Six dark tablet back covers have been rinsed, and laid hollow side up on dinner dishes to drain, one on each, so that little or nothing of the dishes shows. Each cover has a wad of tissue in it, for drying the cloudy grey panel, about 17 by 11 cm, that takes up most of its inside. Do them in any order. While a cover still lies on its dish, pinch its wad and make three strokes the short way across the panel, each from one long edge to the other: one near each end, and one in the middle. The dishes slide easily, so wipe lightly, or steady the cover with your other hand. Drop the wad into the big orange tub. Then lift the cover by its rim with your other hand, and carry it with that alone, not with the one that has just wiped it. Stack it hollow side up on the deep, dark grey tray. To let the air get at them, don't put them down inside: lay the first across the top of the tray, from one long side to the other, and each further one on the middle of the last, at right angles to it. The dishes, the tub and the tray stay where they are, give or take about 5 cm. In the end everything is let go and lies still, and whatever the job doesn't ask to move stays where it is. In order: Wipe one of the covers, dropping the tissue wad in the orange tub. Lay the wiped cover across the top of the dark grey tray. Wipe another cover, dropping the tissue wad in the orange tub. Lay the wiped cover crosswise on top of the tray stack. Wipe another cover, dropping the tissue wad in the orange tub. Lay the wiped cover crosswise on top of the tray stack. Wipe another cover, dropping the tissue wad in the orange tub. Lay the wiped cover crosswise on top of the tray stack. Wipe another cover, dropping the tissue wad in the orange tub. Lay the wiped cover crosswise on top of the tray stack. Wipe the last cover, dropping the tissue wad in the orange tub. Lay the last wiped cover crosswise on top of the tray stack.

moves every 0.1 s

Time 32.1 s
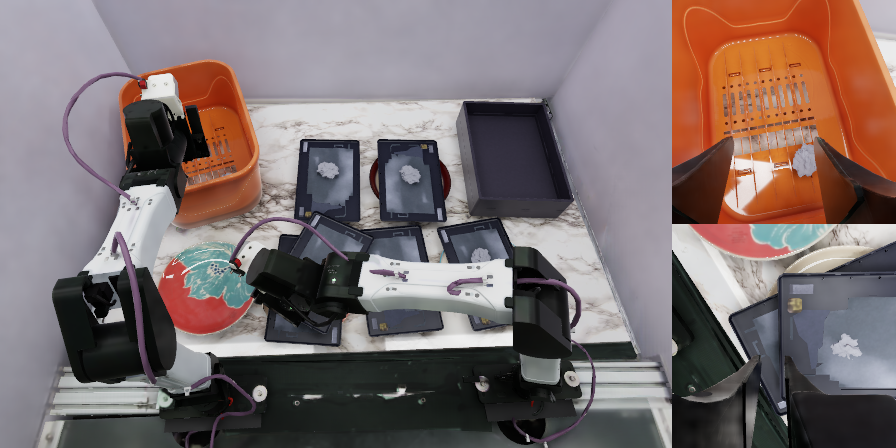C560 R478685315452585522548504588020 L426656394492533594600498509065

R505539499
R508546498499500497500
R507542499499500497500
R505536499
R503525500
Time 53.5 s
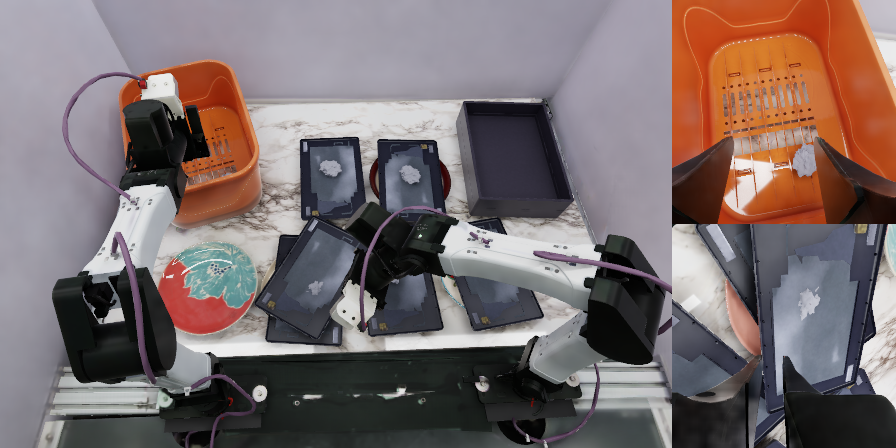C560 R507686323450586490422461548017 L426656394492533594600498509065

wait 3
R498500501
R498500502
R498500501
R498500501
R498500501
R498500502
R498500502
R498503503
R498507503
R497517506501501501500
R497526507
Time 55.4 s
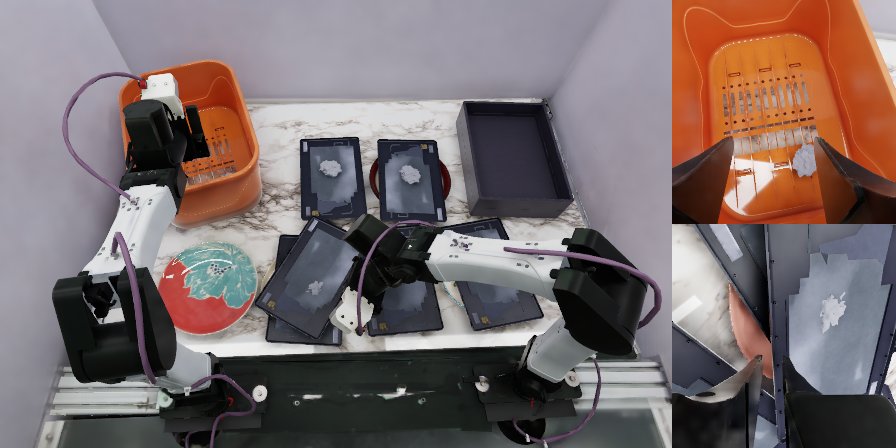C560 R506699325450586490422461549017 L426656394492533594600498509065

R499516504
R500512502
R501511502
R503511501
R504511500
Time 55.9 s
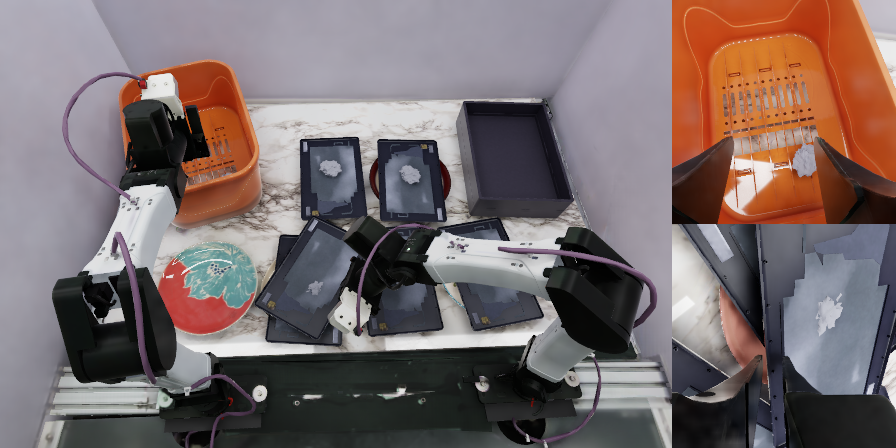C560 R505700325448585491423458548017 L426656394492533594600498509065

R505511500
R505511500
R505510500
R502506500
R502504500
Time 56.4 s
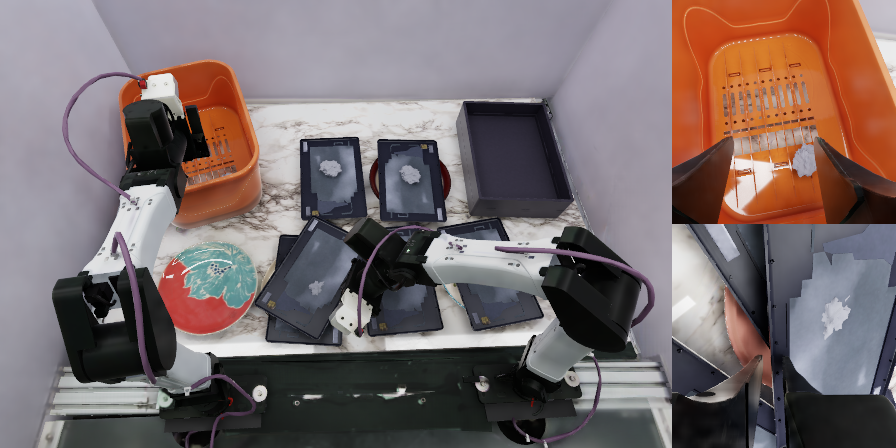C560 R506701325449585491423458548017 L426656394492533594600498509065

R502504500
R502504500
R502504500
R502503500
R502503500
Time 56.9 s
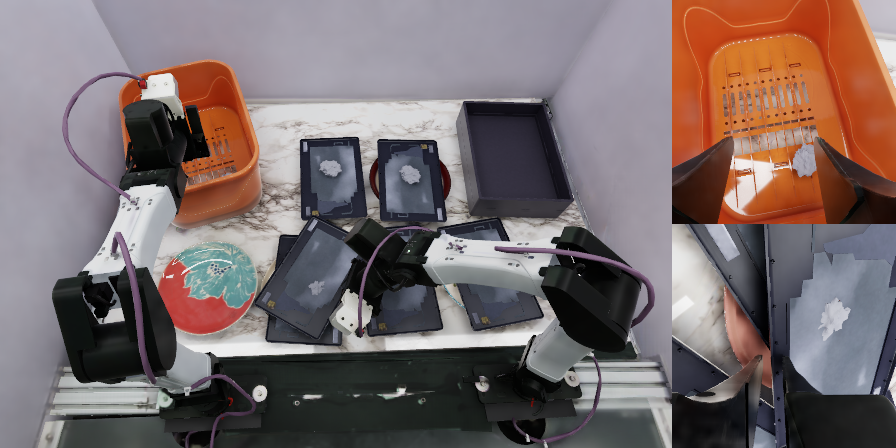C560 R506702325448585491423458548017 L426656394492533594600498509065

R502503500
R502503500
R502503500
R502503499
R503502499
R503502499
R503501499
R503501499
R502501499
R503502499
R502503499
R502503499500500499483
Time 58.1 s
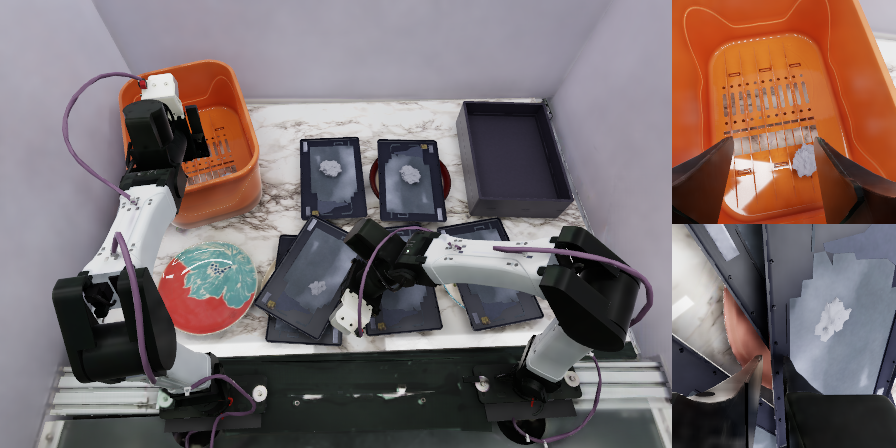C560 R505702326448585491423457547015 L426656394492533594600498509065

R502503499500500499483
R503503499500500498489
R504503498499500498489
R504503498499500498489
R504500498
R504496499
R504486499
R503476499
R503465499
R502456499
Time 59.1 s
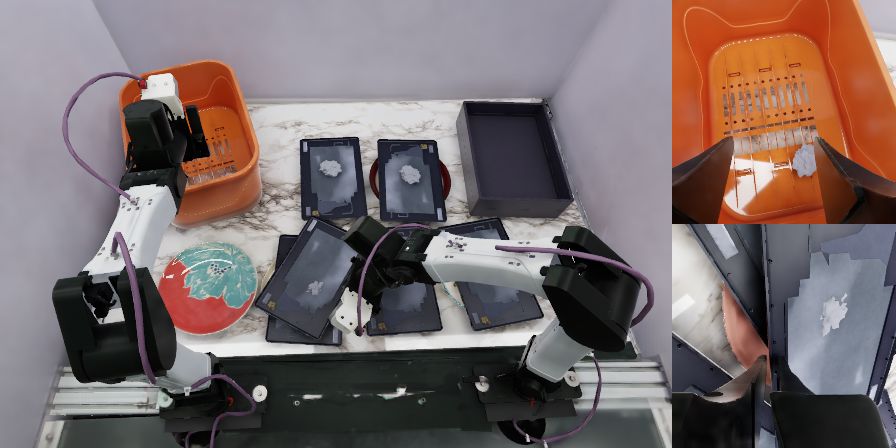C560 R506700326450586491422459547009 L426656394492533594600498509065

R501453500500501500490
R499449500501501502493
R497454501502501504495
R494457502503501506495
R490460504504501508495
